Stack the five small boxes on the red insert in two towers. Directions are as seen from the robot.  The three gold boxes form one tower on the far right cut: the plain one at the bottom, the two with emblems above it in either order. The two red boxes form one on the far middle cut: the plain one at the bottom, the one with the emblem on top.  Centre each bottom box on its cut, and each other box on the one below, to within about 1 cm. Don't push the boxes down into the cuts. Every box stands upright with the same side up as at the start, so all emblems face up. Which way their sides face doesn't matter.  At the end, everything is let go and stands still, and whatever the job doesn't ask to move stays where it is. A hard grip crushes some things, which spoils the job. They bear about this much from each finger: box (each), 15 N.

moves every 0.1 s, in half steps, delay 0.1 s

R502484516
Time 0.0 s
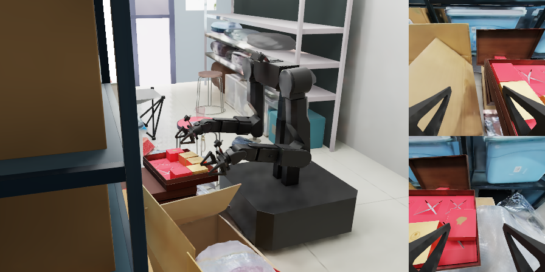C520 R463689745414540468465501594099e572682798 L500684639412535468465498594099e617683670

R502468533
R501458559
R503464580
R509482586
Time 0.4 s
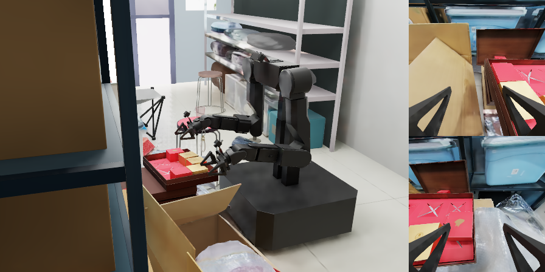C520 R463683750414539466465504594099e572681801 L500684639412535468465498594099e617683670

R513490580
R510492570
R507496562
R507498552
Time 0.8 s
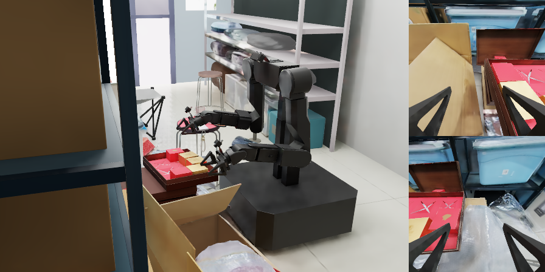C520 R464682764414539467465503594099e575678811 L500684639412535468465498594099e617683670

R507498540
R507500532
R508502527
R506504525
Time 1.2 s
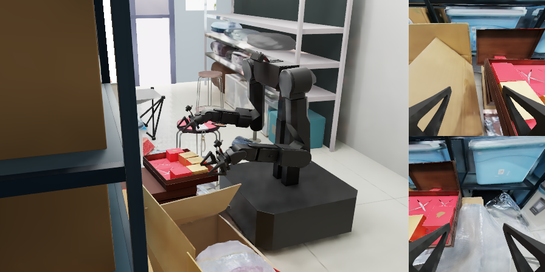C520 R464681770414539467466503594099e576676816 L500684639412535468465498594099e617683670

R506506525
R505508524
R504510525
R505512524
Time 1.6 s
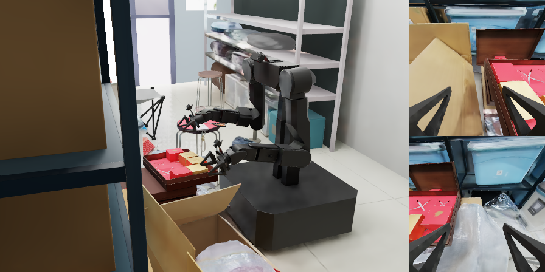C520 R465681773414538467465502594099e577675818 L500684639412535468465498594099e617683670

R504512519
R505514516
R504512512
R504514512
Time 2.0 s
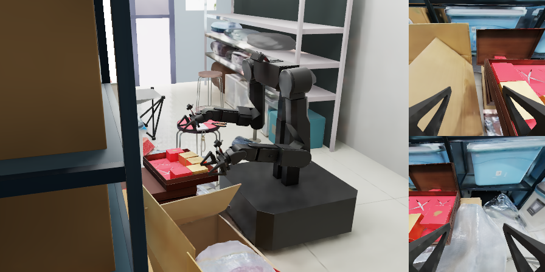C520 R465681774413538467465502594099e578674819 L500684639412535468465498594099e617683670

R504514512
R504514512
R502512509
R501506504
hold
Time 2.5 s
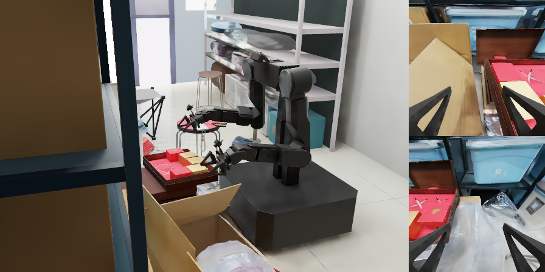C520 R465682775414539467465501594099e578674820 L500684639412535468465498594099e617683670

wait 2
L489502506503500498500e488500494
L459506518507500490500e455500476
L417508542510504480500e409498455
L385500560510506473500e368488434
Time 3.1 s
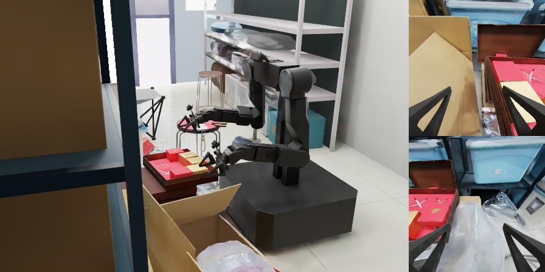C520 R465682775414539467465501594099e578673820 L496686641415542468463496593099e611682667

L385498563509504466500e349470421
L401498564505504459500e346454420
L423496550497500460500e355440426
L443492530494496465500e375434436
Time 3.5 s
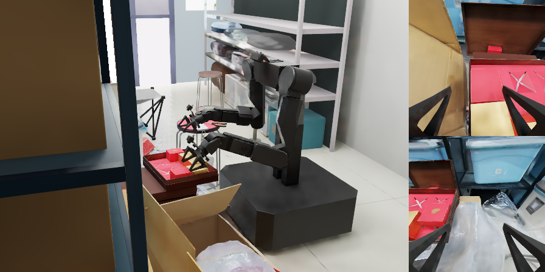C520 R465682775414539467465501594099e578673820 L476685653429564472461497592099e584677655

L465494513491496472500e406440450
L482498499492496483500e444460469
L494504495494498492500e478482484
L502510493
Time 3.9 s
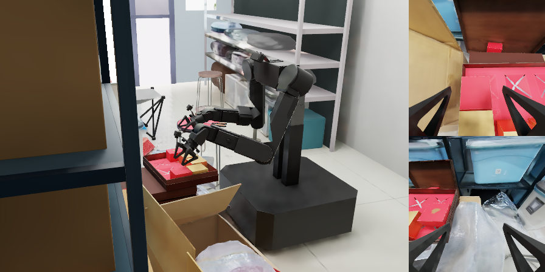C520 R465682775414539467465501594099e578673820 L469682656440573467458506591099e566667647

L502508493
L504506492
L505506494
L505508494
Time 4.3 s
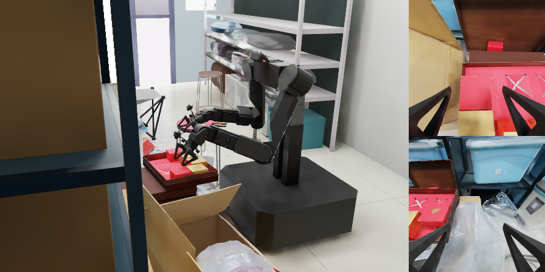C520 R465682775414539467465501594099e578673820 L469683656441574467458507591099e566667646

L502504496
hold
hold
hold
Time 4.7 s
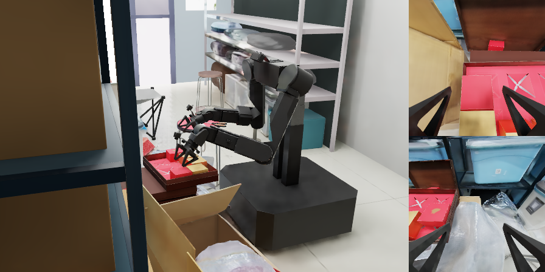C520 R465682775414539467465501594099e578673820 L470683656441574467458508591099e566667646

hold
L499518498
L499532498
L504544502
L508544504
L505534506
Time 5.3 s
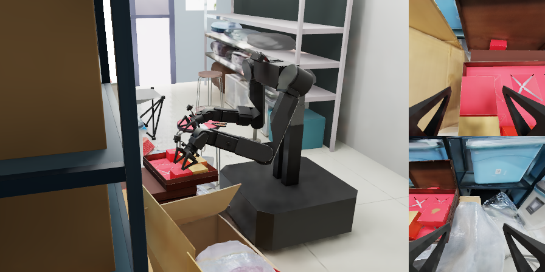C520 R465682775414539467465501594099e578673820 L470689654441573466458509590099e567667646

L502520506
L500516507
L500518507
L502520509
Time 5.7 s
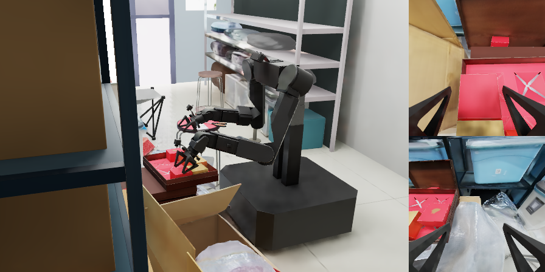C520 R465682775414539467465501594099e578673820 L470692654441573465458509590099e569668647

L502522509
L500520510
L500514510
L500508513
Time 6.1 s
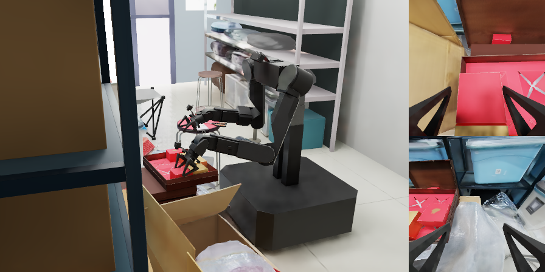C520 R465682775414539467465501594099e578673820 L470695653442573465458510590099e569669647

L497502512
L497500512
L498500511
L501502504
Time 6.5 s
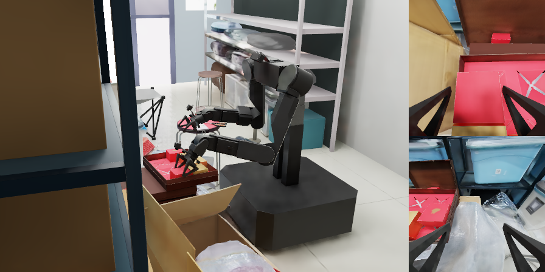C520 R465682775414539467465501594099e578673820 L470696654442574466458509590099e569669648

hold
hold
hold
hold
L498498501500500500478
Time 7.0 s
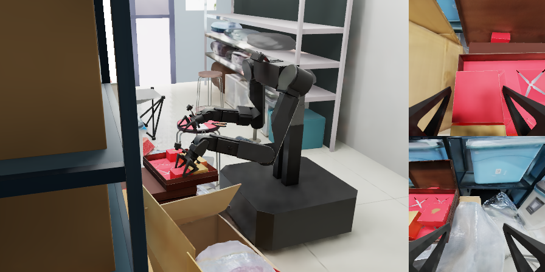C520 R465682775414539467465501594099e578673820 L470696655442574466458508590099e569669648

L498498501500500500478
L500498500500500500489
hold
hold
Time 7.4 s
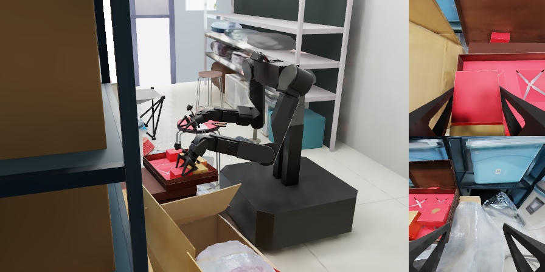C520 R465682775414539467465501594099e578673820 L470696655442574466458508590079e569669648

hold
L492492499
L483486500
L486464501
L488440501
L489412498496502505500
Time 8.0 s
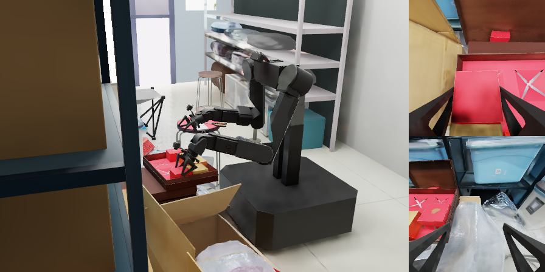C520 R465682775414539467465501594099e578673820 L470694655444576467458508590079e567668648

L489394498495502506500
L490426497495502506500
L492464493495502506500
L502496493
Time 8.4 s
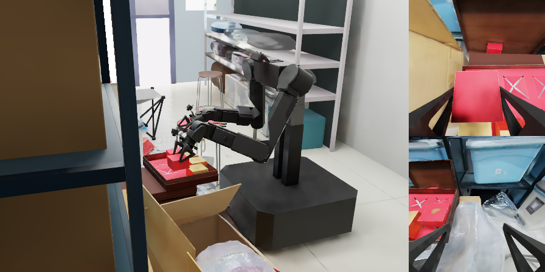C520 R465682775414539467465501594099e578673820 L467679657442574467458507590079e563665646

L506504491
L506506491
L506506491
L505504494
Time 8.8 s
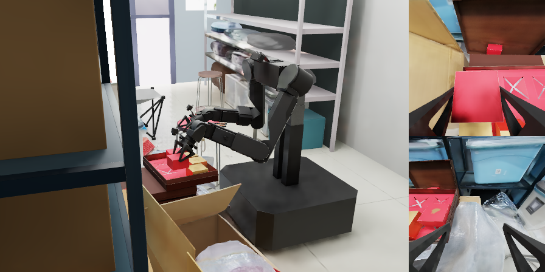C520 R465682775414539467465501594099e578673820 L467679656442574467458508590079e563665646

L503502498
hold
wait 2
L505482516500504500500
L511466534502506499500
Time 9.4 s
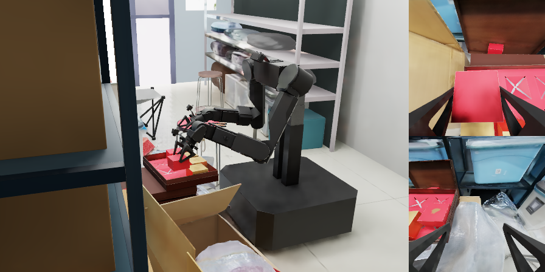C520 R465682775414539467465501594099e578673820 L468679656442574466458509591079e563664645

L506468558501514502500
L501482574502520503500
L501494584503520500500
L489506588506522501500
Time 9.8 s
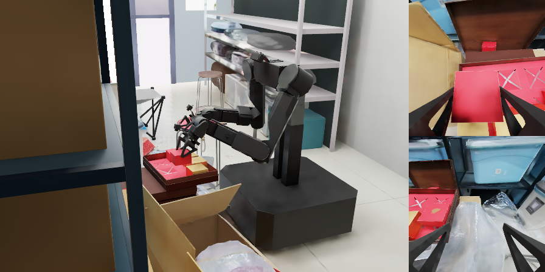C520 R465682775414539467465501594099e578673820 L470676664441575470466510593079e562664646

L475518591506524501500
L471526582503522498500
L480522550502512496500
L467524539503512498500
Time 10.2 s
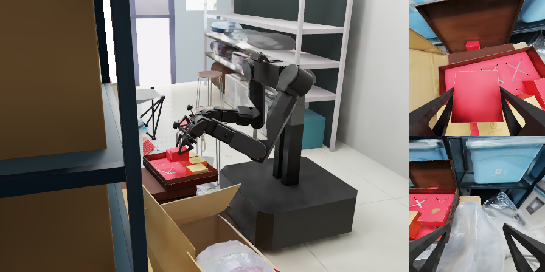C520 R465682775414539467465501594099e578673820 L467679678437575481480508598079e560665651

L451530539503514498500
L442536543502514496500e456480525
L457518532503510498500e464482515
L463522517499508498500
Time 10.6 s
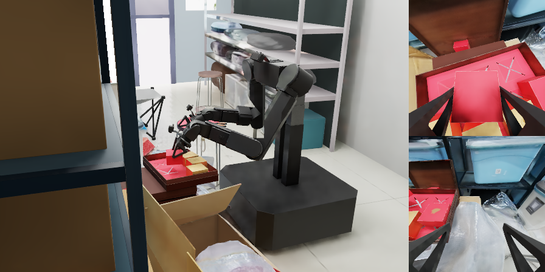C520 R465682775414539467465501594099e578673820 L460686685436576488489506599079e556664654

L462532516502506499500
L463536517502506496500
L468524517
L476512511503502500500
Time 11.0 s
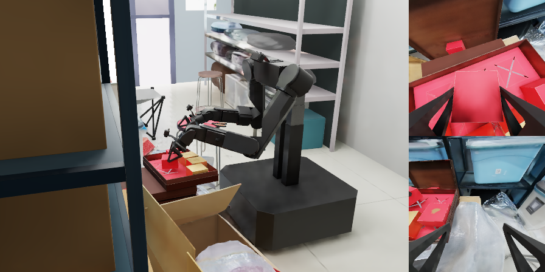C520 R465682775414539467465501594099e578673820 L454693687436577491495507600079e553663656

L483512510
L489512508
L492512509
L493510510e490494503
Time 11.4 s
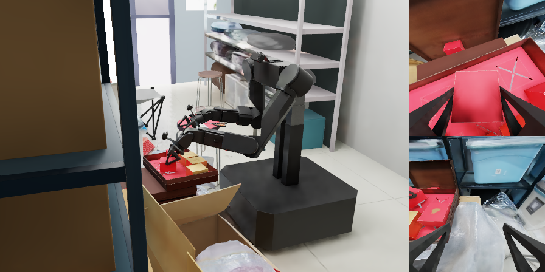C520 R465682775414539467465501594099e578673820 L452696687436576491496508600079e552662657

L493510510e490492503
L495510506
L492508503
L494504505
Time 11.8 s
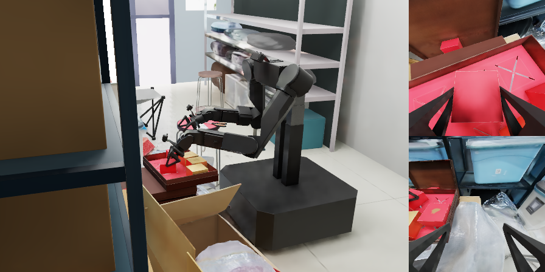C520 R465682775414539467465501594099e578673820 L452698688436576493495506600079e552662657

L495502504
L496502505
L496502505
L495502504
L496502505
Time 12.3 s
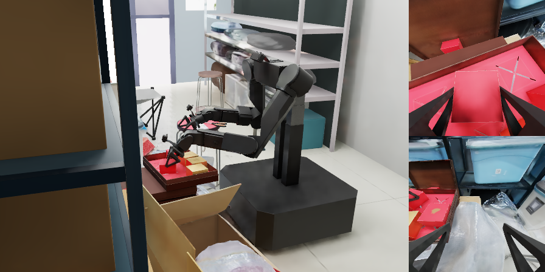C520 R465682775414539467465501594099e578673820 L452699687436576492495506600080e552662657

L498502504
L499500506
L501500504
hold
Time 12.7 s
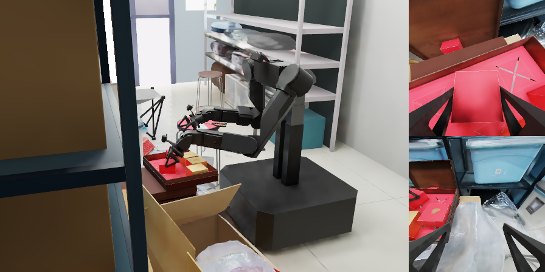C520 R465682775414539467465501594099e578673820 L451699688436576492495506600080e551662657

hold
hold
hold
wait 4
L499500498500500500520
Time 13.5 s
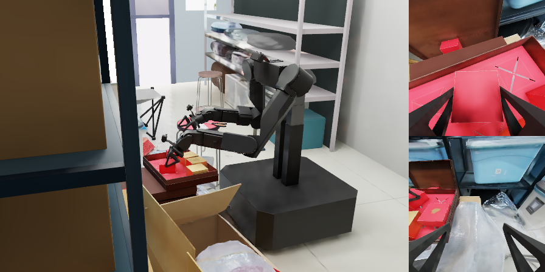C520 R465682775414539467465501594099e578673820 L452699688436577493495506600080e551662657

L499498498500500500520
L500500500500500500513
hold
hold
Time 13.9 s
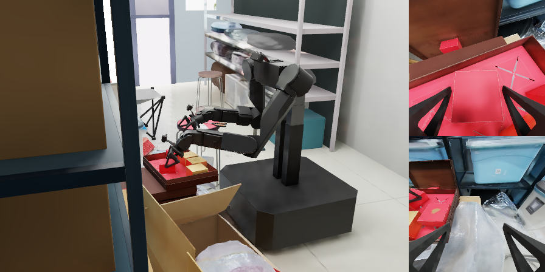C520 R465682775414539467465501594099e578673820 L452699688436577493495506600099e551662657

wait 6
L493478498
L488456497
L486446505500506503500
L488442517500514507500
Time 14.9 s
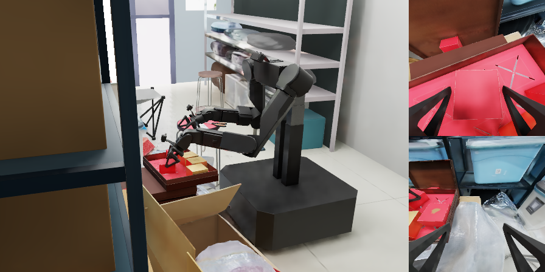C520 R465682775414539467465501594099e578673820 L452697688438578493496506600099e550661657

L499464528501524504500
L506480535502530503500
L508488531500532503500
L508490527500534503500
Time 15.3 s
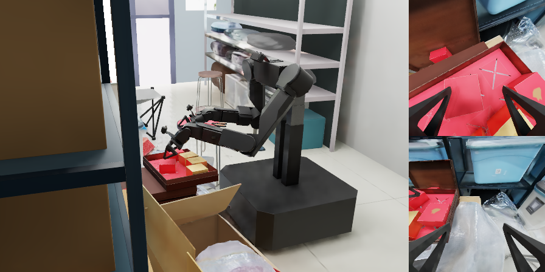C520 R465682775414539467465501594099e578673820 L451690699437577510517502598099e548659655

L506490531500534503500
L505492526498534504500
L506496528500534503500
L506502525498532501500
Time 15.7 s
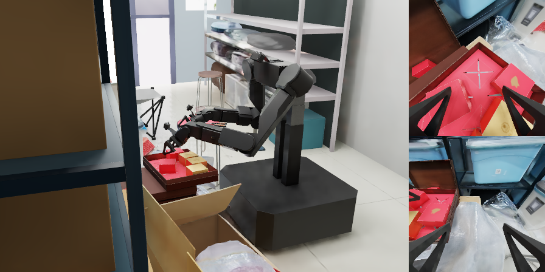C520 R465682775414539467465501594099e578673820 L453688709440575527540500591099e547657653

L507508522498532501500
L507508522497532500500
L506510521497530500500
L502508523498532501500
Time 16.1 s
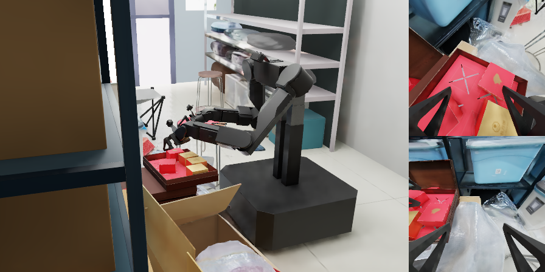C520 R465682775414539467465501594099e578673820 L455688719448573544565500576099e543652652

L504510529500532500500
L503510530499532498500
L503508540500534500500
L501506542498532501500
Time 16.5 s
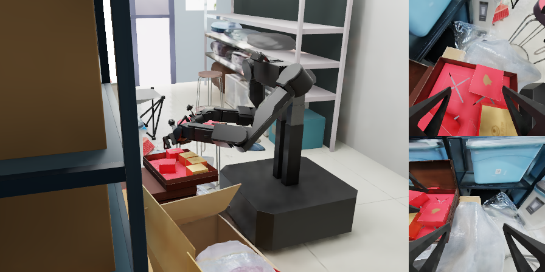C520 R465682775414539467465501594099e578673820 L457689725459572556580499560099e539648652

L500508520497518500500
L500510513499514498500
L502512513499516498500
L499510516497514500500
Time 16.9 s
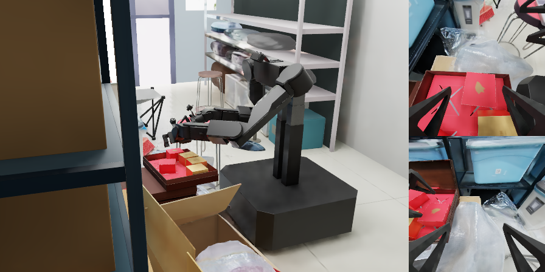C520 R465682775414539467465501594099e578673820 L458690731469572562589499546099e534643656

L496504515498512501500
L498510507498508501500e482474509
L497516500497504500500e485478506
L499520496494504499500
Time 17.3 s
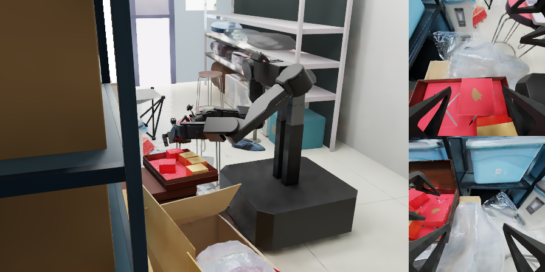C520 R465682775414539467465501594099e578673820 L458691735474571566592499539099e530639659

L499518498497504500500
L500512500
L498504497
L496502495
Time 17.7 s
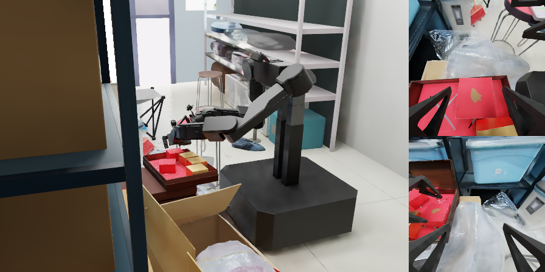C520 R465682775414539467465501594099e578673820 L459693736475571566593498537099e529638660

L496500495
L496500495
L498500497
hold
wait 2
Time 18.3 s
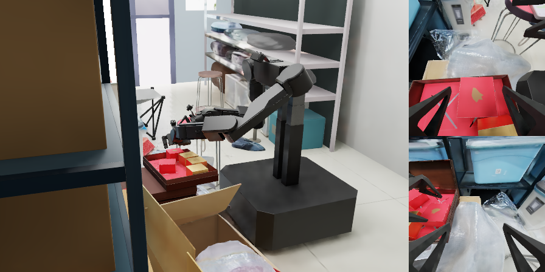C520 R465682775414539467465501594099e578673820 L458693735475571565593499537099e529638660

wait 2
L502512499
L502522499
L504528499
L506522501
L506518501
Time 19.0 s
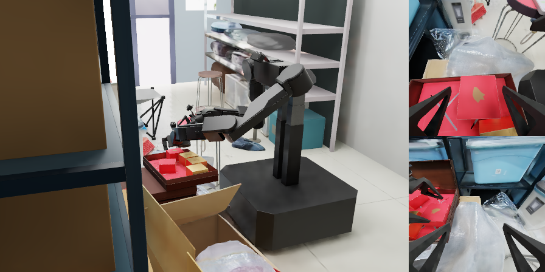C520 R465682775414539467465501594099e578673820 L458696734474572565593500537099e529638661

L506518501
L506522501
L506524501
L507524502
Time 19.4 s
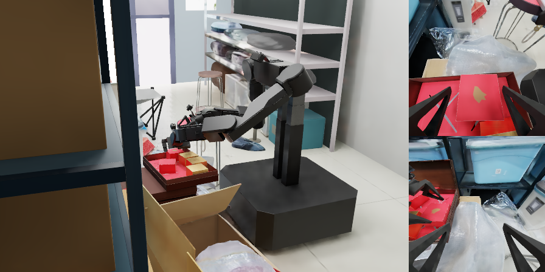C520 R465682775414539467465501594099e578673820 L457698734474571565593500537099e528638662

L507518502
L507512502
L507510502
L508508504
